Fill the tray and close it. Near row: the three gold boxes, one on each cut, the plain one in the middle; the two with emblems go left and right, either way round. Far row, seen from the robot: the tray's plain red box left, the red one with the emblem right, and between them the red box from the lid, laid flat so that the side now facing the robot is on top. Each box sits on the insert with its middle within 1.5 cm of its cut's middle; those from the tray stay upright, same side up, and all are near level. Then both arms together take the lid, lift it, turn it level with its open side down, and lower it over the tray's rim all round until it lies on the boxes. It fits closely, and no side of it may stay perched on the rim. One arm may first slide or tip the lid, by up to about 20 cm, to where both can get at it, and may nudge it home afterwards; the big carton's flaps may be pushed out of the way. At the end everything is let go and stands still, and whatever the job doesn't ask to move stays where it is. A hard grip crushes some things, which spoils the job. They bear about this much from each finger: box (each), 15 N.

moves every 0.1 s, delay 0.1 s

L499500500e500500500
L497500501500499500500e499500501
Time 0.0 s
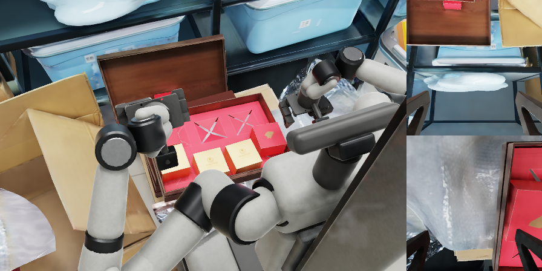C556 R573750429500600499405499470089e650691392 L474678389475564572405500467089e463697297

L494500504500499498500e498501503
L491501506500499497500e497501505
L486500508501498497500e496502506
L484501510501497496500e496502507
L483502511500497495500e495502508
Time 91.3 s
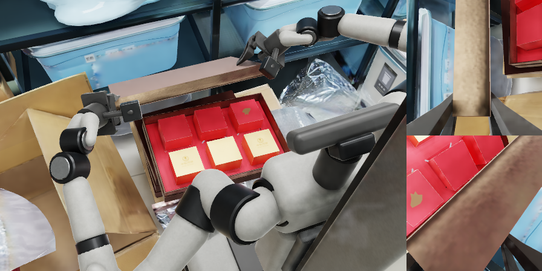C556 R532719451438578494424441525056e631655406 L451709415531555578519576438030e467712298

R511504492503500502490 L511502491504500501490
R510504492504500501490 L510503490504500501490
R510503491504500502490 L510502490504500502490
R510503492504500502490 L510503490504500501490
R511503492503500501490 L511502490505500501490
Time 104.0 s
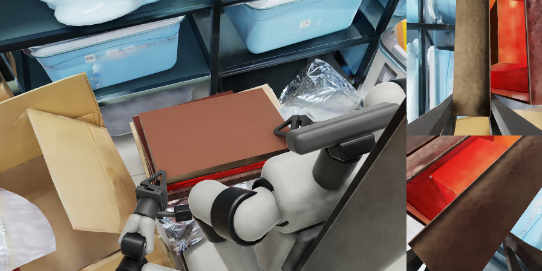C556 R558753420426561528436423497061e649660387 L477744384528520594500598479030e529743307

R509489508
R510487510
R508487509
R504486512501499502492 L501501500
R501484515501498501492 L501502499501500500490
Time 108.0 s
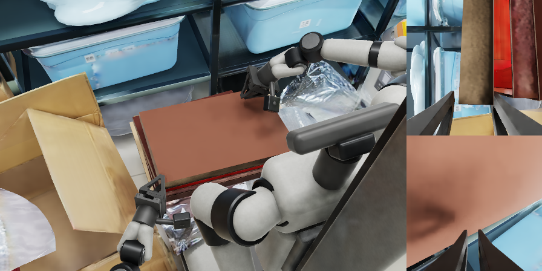C556 R532748450445584498418446482011e625671412 L476747381529514595498599486038e525740298

R483497511499499500500 L496497494e495495487
R481497507499498500500 L497499493e495494486
R482497509499498500500 L497502493
R482497510499498500500 L497499494
R481496510499498501500 L496499494
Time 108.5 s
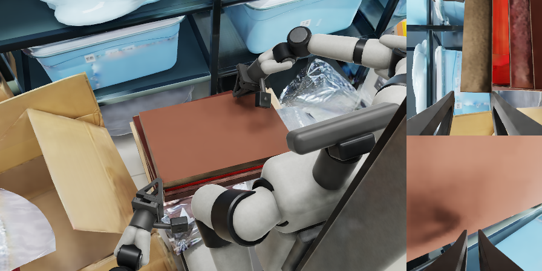C556 R526749454450586495416450480011e618674416 L475746379529514595498599486038e524739295

R486496507 L498499495
R486496507500499501495 L499498497500500500511
R486498509499498499495 L498495498500500500511
R483498510 L498493498500500500507e494493485
R481497509500498500500 L499493499e494492485
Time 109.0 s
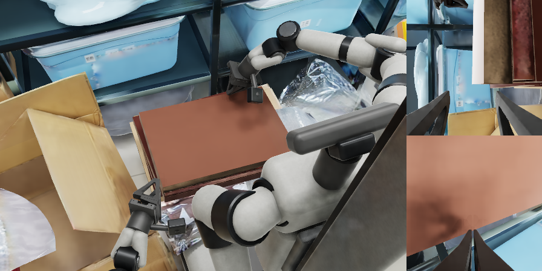C556 R520750457452588491415452478002e608677418 L473743377528513595499599487048e522737292

R482498509499497500500 L499495499
R482498510499498500500 L498495499
R481497508499498500500 L498493499
R486497504 L499496499
R486498504500499501496 L499496499500500500512
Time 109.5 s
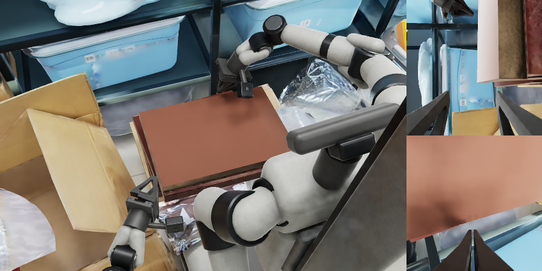C556 R514752460456589488415454475002e597679420 L472740377529513595498599487048e519735288

R486500505500499500500 L499494499500500500512
R484501505 L498493499499500500507
R483501502499499501500 L498494499
R485501503 L499495499e499499499
R487502502498499501500 L499496500e500501502
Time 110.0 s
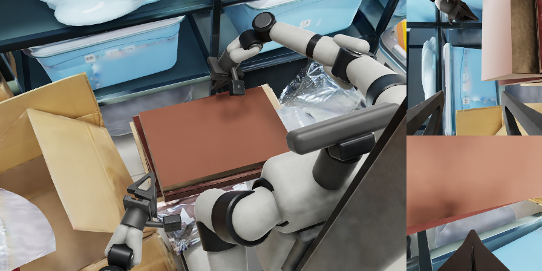C556 R509752462459590488414457472000e589680420 L471737376528513595499599487059e518733285

R488502500 L499496500
R489500499 L499497500
R490500497498500503500
R492502498498501503500
R491502498498501503500
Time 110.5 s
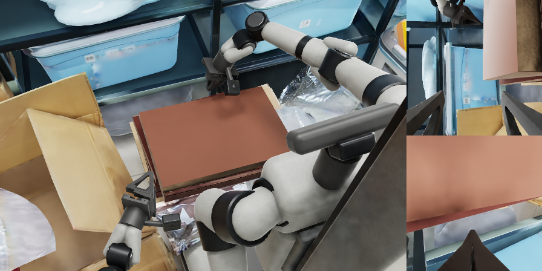C556 R506754463461591487414459471000e582681420 L471735376528513595499599487059e518733285

R491502498498501503500 Le502503505
R491501498498501503500 Le502504506
R491501497498501503500
R491501497498501503500
R492501498499501503500
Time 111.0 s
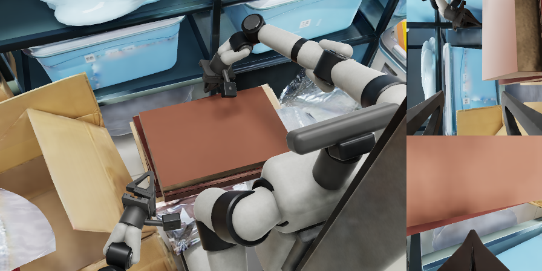C556 R504756462461591487413459471000e579682419 L471735376529514595498599486059e518734286

R493501499499501503500e498506499
R493501498499501503500
R492502498498500503500
R492501498
R491502496498501503500
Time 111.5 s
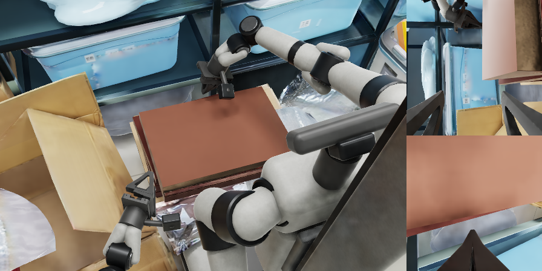C556 R502757463461591487413459471000e578683419 L471735376528514595498599486059e518734287

R491501496498501503500 Le502503505
R494501497498501503500 Le502503505
R495499498499501503500
R496498499499501503500
R497498500498501503500
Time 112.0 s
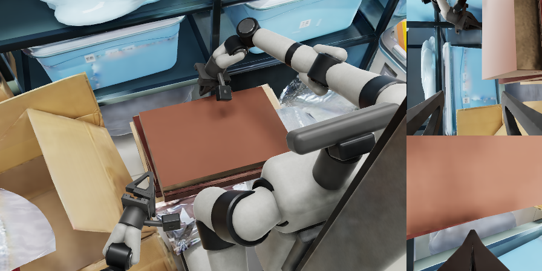C556 R500758461461591487414459471000e576684419 L471735376528514595498599486059e519735288

R498498501498501503500
hold
R497500497
R498499499
hold
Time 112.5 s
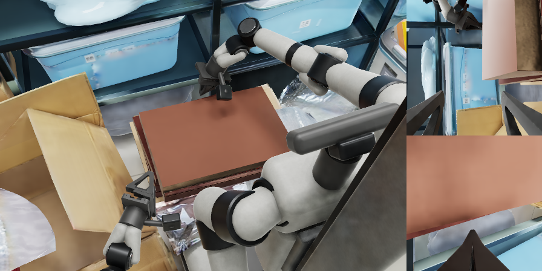C556 R500758462459590486414457473000e576684419 L471735376528514595498599486059e519735288

hold
hold
hold
hold
R501500497
R502500494
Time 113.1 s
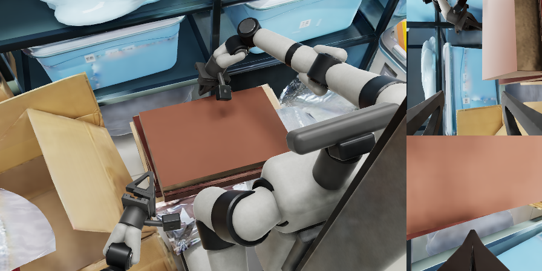C556 R500758461458590486415456473000e577684419 L471735376528514595498599486059e519735288

R505500495
R508501500
R508501500
R506499499
R506499499
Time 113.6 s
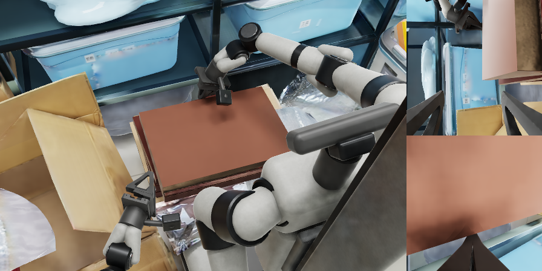C556 R500758457457589485415454473000e582685419 L471735376528514595498599486059e519735288

R506500498
R505501497
R505501497
R506501497
R506501496
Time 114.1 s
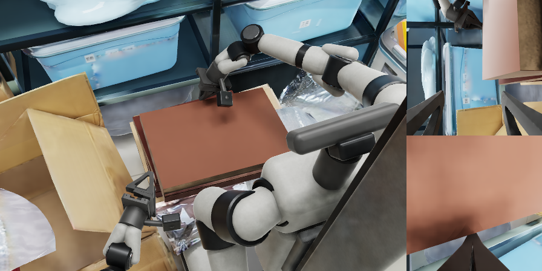C556 R500757455456589485415454473000e586685419 L471735376528514595498599486059e519735288

R506502496
R506502495
R506502495
R506503494
R505503495
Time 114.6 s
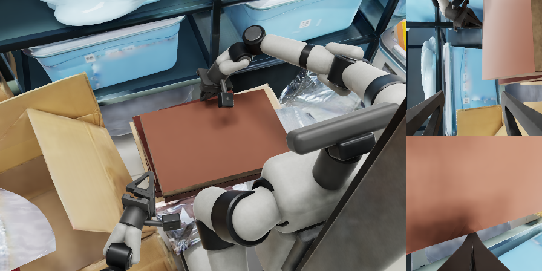C556 R501757454456589486415454473000e588684420 L471735376528514595498599486059e519735288

R504503496
R504504497
R504503497
R505504497
R505504497
R504504497
R503503497
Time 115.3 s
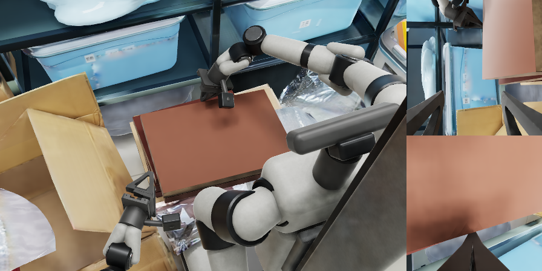C556 R501757454457589486415455473000e589684420 L471735376528514595498599486059e519735288

R503503497
R502503498
R502503499
R502503499
R501502498
R501502499
R501503499
R501502499
R501502499
R501502499
R501502499
R501502498
R501502499
R501502499
R500500504
R498496509
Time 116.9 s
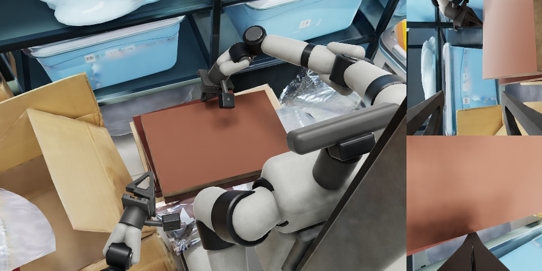C556 R502757454457589486415455473000e589684420 L471735376528514595498599486059e519735288

R498496510
R498489510
R499483509
R500479510
R500476512502502501500
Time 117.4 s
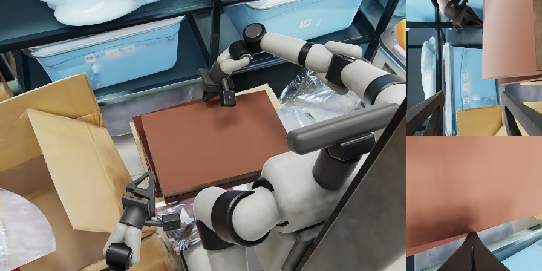C556 R503755454459590484414456472000e587683420 L471735376528514595498599486059e519735288

R500480510
R502482508502501502520
R504482507502501502520
R506480507501502501515
R506479508
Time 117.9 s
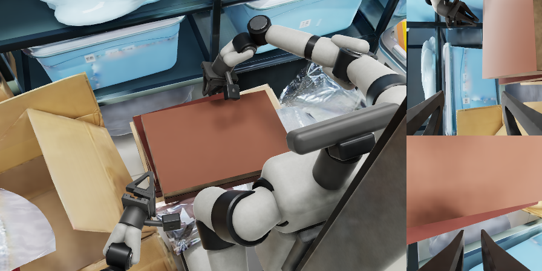C556 R506749455460590483414457472018e591679420 L471735376528514595498599486059e519735288

R505479508502502502500
R504481508502502502500
R506482507502502501521
R508482506502502501521
R508482504502502502512
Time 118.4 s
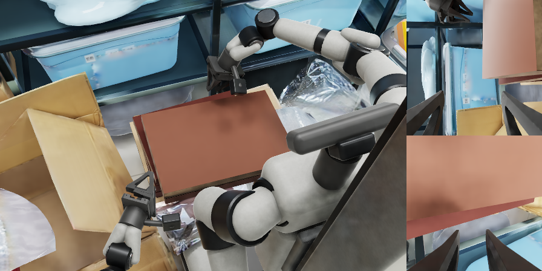C556 R510744454460590483414457472032e596675420 L471735376528514595498599486059e519735288

R509483505502502502500
R508483505
R503486506502502502500
R498489507502502502500
R496492506
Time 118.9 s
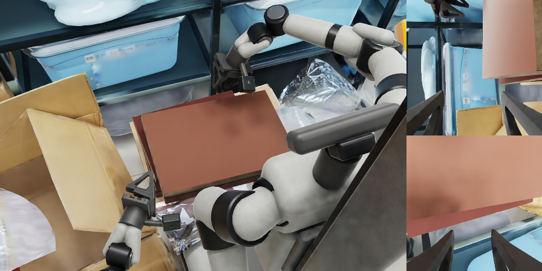C556 R515740454460590484414457472038e601672420 L471735376528514595498599486059e519735288

R496492506
R496492506
R495491506
R496493505
R497495503
R498497502
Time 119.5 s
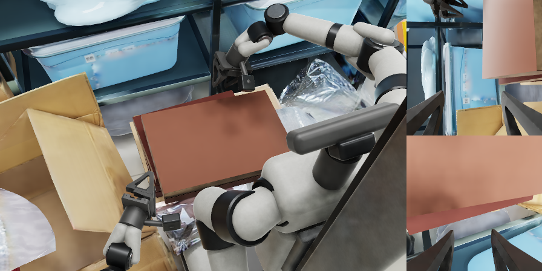C556 R514740455460590485414457472038e601671420 L471735376528514595498599486059e519735288

R498497502
R498497501
hold
hold
hold
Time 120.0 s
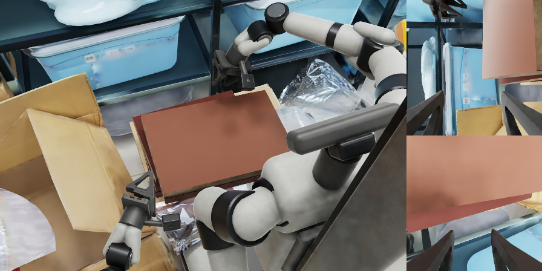C556 R514739455459590486414457472038e601671420 L471735376528514595498599486059e519735288

hold
hold
hold
hold
hold
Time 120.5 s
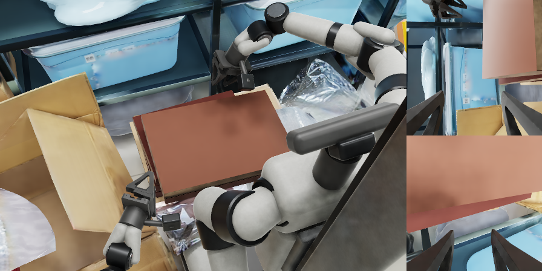C556 R514739455459590486414457472038e601671420 L471735376528514595498599486059e519735288

hold
hold
hold
hold
hold
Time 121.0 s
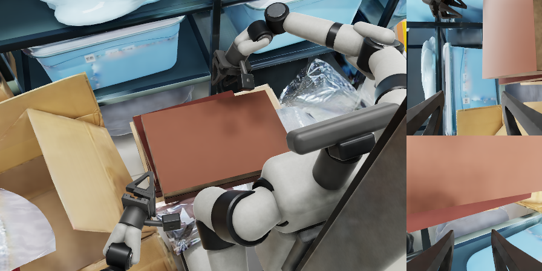C556 R514739455459590486414456472038e601671420 L471735376528514595498599486059e519735288

done
